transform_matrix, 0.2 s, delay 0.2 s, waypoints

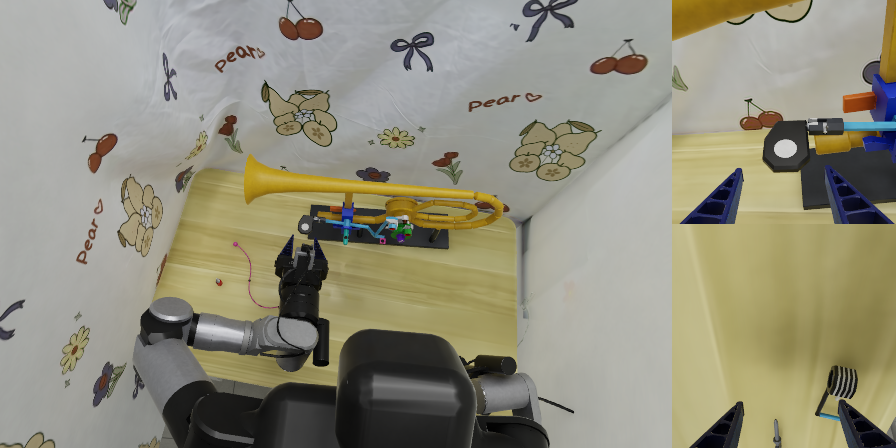R 175 -196 46, 17 22 -96, -98 7 -16, 60. L 461 153 211, 97 5 -22, 2 -99 -15, 53. Camera 20 56 1292, 41 2 -91, 7 -100 1
right matrix: -0.030 -0.985 0.171 0.175 -0.974 0.067 0.218 -0.196 -0.227 -0.161 -0.961 0.046; gripper: 0.060
left matrix: 0.225 0.017 0.974 0.461 -0.140 -0.989 0.049 0.153 0.964 -0.147 -0.220 0.211; gripper: 0.053

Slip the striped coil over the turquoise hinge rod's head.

right matrix: -0.160 -0.982 0.104 0.150 -0.957 0.180 0.227 -0.200 -0.241 -0.064 -0.968 0.052; gripper: 0.059
left matrix: 0.222 0.017 0.975 0.462 -0.142 -0.989 0.050 0.152 0.965 -0.150 -0.217 0.210; gripper: 0.054
